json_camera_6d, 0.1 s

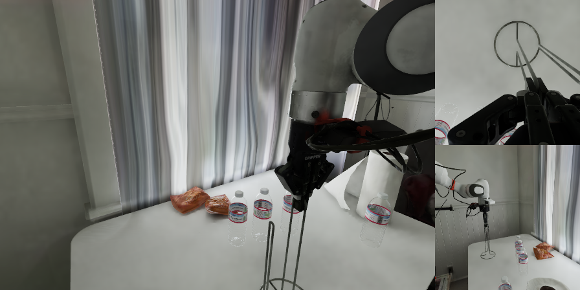R 165 116 420, -2 96 28, -91 10 -40, 6. Camera 547, 2 -95 -30
{"arm": {"position": [0.165, 0.116, 0.420], "rotation": [0.407, 0.262, -0.875, -0.913, 0.097, -0.396], "gripper": 0.006}}

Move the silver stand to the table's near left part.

{"arm": {"position": [0.131, 0.127, 0.407], "rotation": [0.448, 0.270, -0.852, -0.894, 0.125, -0.430], "gripper": 0.000}}
